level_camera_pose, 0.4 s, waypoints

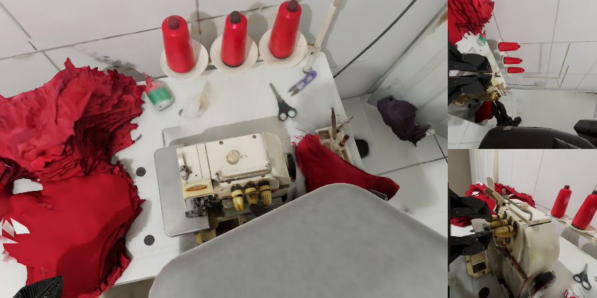R 70 675 81, -73 45 50, 50 86 -5, 25. L -256 532 -48, 63 9 77, 77 0 -63, 0. Camera 856, 0 95 30, 100 0 0
R517669270427545550550586495025 L436633238563509577577500437000

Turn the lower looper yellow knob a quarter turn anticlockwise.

R518667267427546550550586495024 L436633238563509577578500437000
